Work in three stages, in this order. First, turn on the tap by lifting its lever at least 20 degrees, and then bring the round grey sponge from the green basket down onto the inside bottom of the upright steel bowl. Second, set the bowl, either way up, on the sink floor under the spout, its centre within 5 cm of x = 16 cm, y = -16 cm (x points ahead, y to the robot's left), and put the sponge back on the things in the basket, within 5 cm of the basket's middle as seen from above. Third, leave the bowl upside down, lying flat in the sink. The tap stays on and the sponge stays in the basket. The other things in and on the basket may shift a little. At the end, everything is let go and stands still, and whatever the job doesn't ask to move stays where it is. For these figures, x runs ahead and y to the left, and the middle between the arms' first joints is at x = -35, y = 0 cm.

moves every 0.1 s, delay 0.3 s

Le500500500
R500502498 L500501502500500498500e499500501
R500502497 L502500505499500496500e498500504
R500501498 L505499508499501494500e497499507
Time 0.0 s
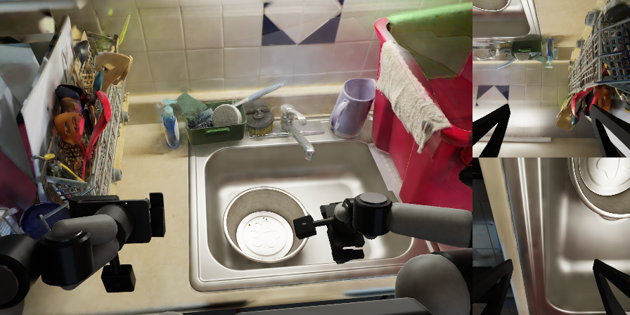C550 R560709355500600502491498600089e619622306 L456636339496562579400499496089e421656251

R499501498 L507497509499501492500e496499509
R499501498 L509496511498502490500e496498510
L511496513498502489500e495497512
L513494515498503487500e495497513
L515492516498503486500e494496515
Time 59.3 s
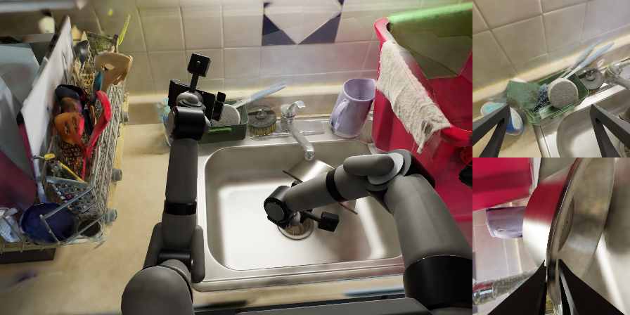C550 R555714402557532576481595475012e564622338 L481663437522550584595509470089e471676324

R502502501
R502501501
R502501501
R502501501
R502501501
R502501501
hold
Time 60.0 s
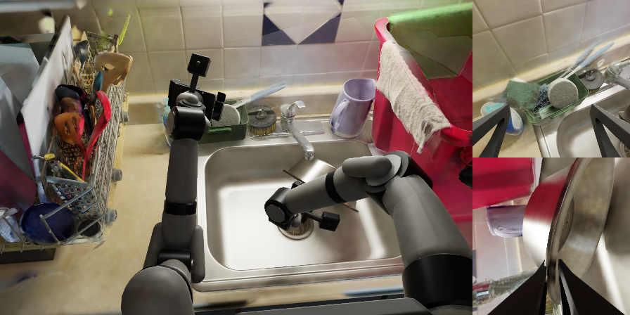C550 R555715402557530577483596476012e564623338 L481663437522550584595509470089e471676324

hold
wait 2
R495503497500502499540
R491507493499504498540
R485512489498505498540
R481514487497505499540
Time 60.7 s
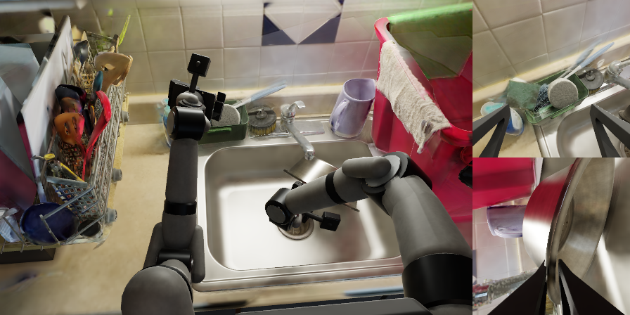C550 R556715403557528577484596477015e563624339 L481663437522550584595509470089e471676324

R481516490495504498528
R482519492493503498514e474515499
R481522493492503498500e471518497
R477524492492503498500
R478526493491503498500
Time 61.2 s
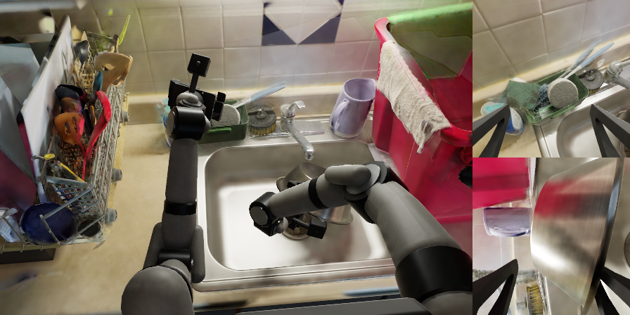C550 R550721400564528572486596475078e556632339 L481663437522550584595509470089e471676324

R479528494490503499500
R485519496493501500500
R488516495495501500500
R490516496495501499500
R490516497496501500500
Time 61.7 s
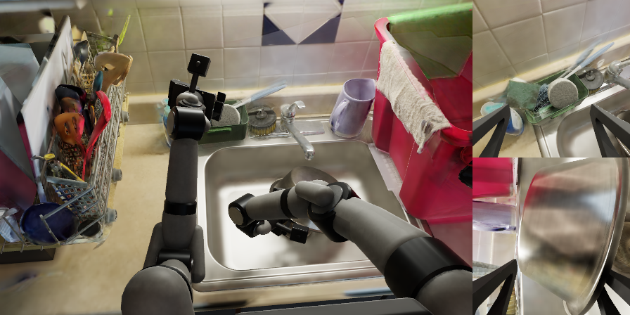C550 R542731399569532565489593465079e544643337 L481663437522550584595509470089e471676324

R491513494496500501500
R493511494496500501500
R496510496496500500500
R496510496497501500500
R496510495497501500500
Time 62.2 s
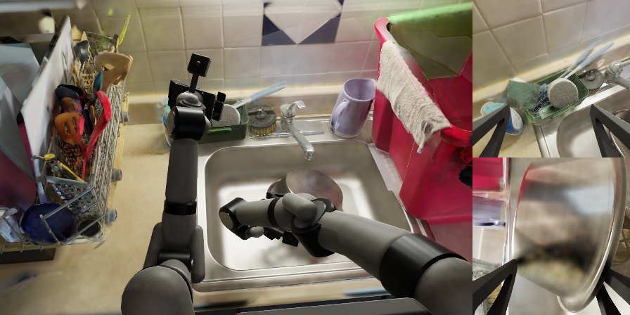C550 R539737399570534563490592461080e537650333 L481663437522550584595509470089e471676324

R495510494496501500500
R496509494496501501500
R496509494497500501500e493505495
R497508495
R497506496
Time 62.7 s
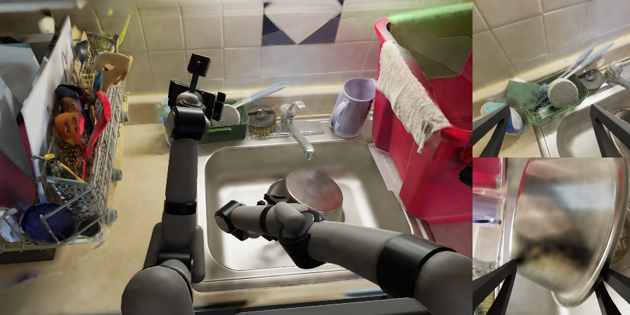C550 R538739399571534562491591459081e532654330 L481663437522550584595509470089e471676324

R498504496
R499503496
R499503497
R500503497
R500503497
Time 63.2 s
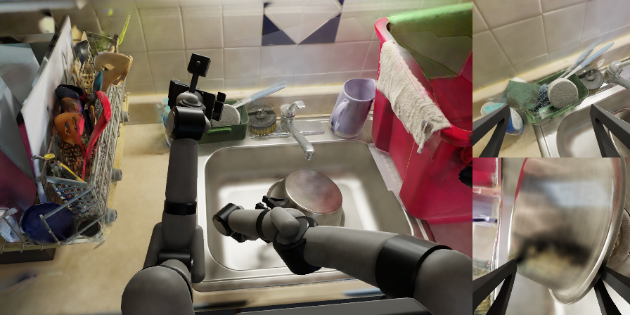C550 R537741398570535562491591459081e530656328 L481663437522550584595509470089e471676324

R500501498
R500501498
R500501498
hold
R501498502
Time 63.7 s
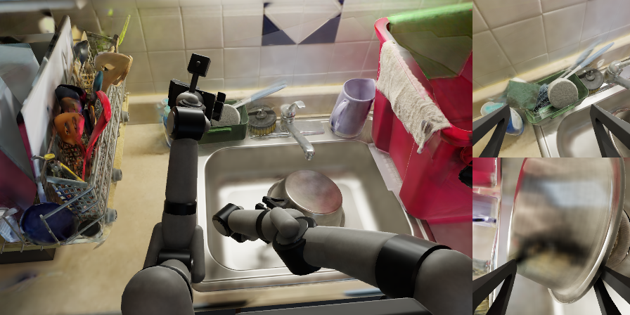C550 R537742398570536561490590458081e530656328 L481663437522550584595509470089e471676324

R501498502
R501498502
hold
hold
R498502498498500503500
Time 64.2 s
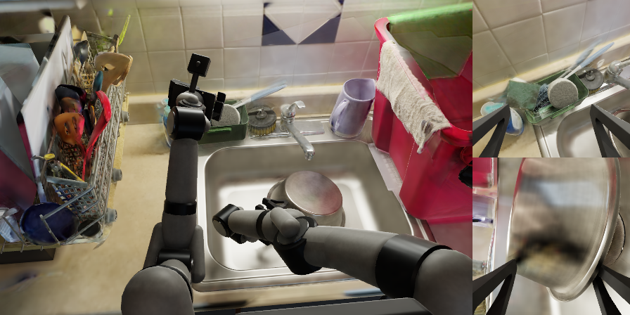C550 R537742397570537561490590457081e530655328 L481663437522550584595509470089e471676324

R496506494495500505500
R495507492494501507500
R494508492495501508500
R492505493495501508500
R492503492494501508500
R492494494497503508500
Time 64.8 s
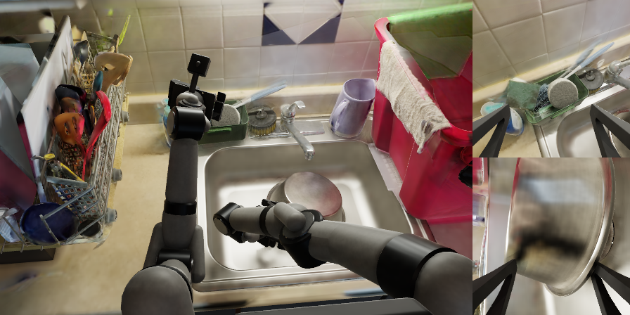C550 R535744395568544559485586452081e533653331 L481663437522550584595509470089e471676324

R492488495499505509500
R495475499504509510500
R497466501507512511500
R501459502508514511500
R503457501508514511500
